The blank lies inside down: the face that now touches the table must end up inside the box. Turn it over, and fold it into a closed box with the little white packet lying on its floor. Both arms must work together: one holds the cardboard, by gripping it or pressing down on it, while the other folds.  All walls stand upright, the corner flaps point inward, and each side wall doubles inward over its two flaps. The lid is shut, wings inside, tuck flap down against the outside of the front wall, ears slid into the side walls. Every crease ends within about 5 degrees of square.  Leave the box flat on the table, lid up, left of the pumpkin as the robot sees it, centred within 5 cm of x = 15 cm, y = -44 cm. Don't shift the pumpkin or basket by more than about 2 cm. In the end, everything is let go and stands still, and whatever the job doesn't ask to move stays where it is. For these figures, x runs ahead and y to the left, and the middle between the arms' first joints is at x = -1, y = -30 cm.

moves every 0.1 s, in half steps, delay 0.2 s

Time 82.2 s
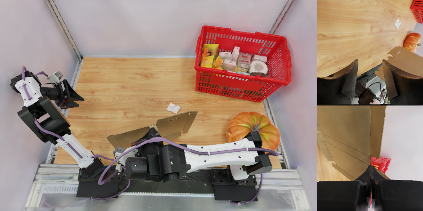C560 R490663318465550579485414548001 L404694370562569539568429517050

hold
hold
hold
hold
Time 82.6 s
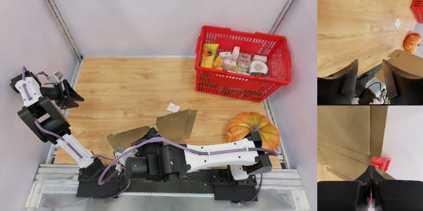C560 R490663318465550579485414548001 L404694370562569539568429517050

hold
hold
hold
hold
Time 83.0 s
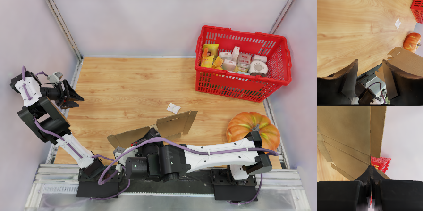C560 R490663318465550579485414548001 L404694370562569539568429517050

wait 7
R499520522
R500540544
R500548555
R498526570497500505500
R491500575496498512500
R490488571494498513500
